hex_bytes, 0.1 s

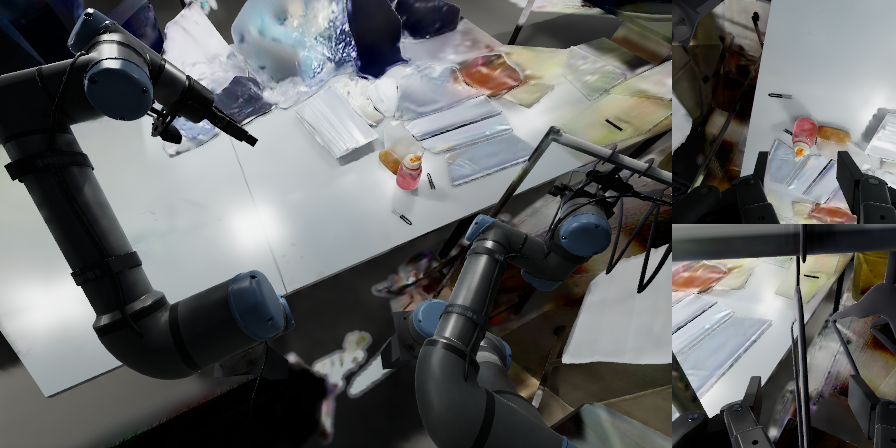R 643 632 482, 57 45 69, 78 0 -63, 60. L -215 476 533, 54 83 17, -60 23 77, 48. Camera 1086, -1 85 52, 100 1 0

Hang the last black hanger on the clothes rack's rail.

82480271980080080051380080080080080080073E
